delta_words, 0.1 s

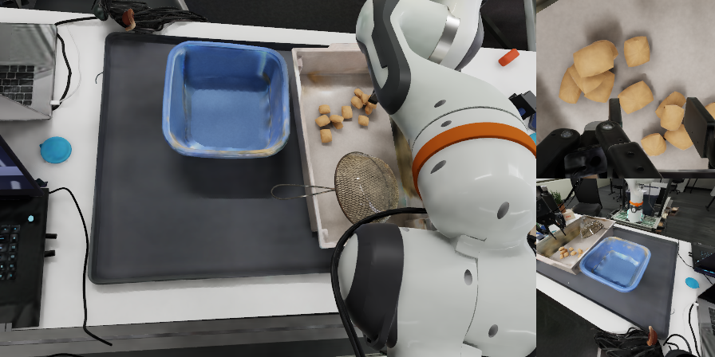R 373 717 397, 4 99 -11, -42 -8 -90, 45. Camera 855, 15 96 24, 99 -16 0

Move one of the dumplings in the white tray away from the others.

R right 19 down 26 away 14 tipaway 2 ccw 4 tipleft 2 close 1
